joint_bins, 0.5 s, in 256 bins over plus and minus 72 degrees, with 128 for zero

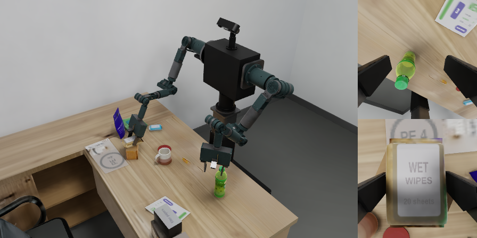R joints -65 89 72 -81 0 82 23, 602 -216 106, 42 -2 -91, -8 -100 -1, 80. L joints -112 -105 92 -112 16 132 -36, 437 407 236, 4 -2 -100, 64 -77 4, 80. Camera 1261 1296 1383, -46 -68 -56, -83 56 0

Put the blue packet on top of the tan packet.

125 125 130 110 130 146 129 255 128 128 128 128 128 128 128 255
